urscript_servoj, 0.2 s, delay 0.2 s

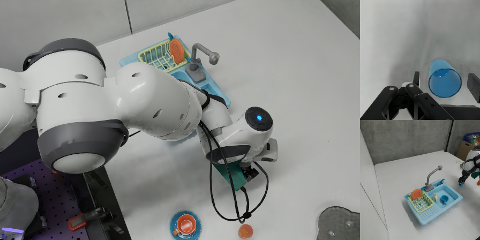R joints -13 56 0 -93 -2 148 -20, 650 -143 42, -1 0 -100, -18 98 0, 67. Camera 336 -362 984, 22 43 -87, 89 -45 0
servoj([-0.2269, 0.9806, 0.0022, -1.6158, -0.0393, 2.5813, -0.3558])
rq_move(61)

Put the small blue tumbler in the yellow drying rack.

rq_move(187)
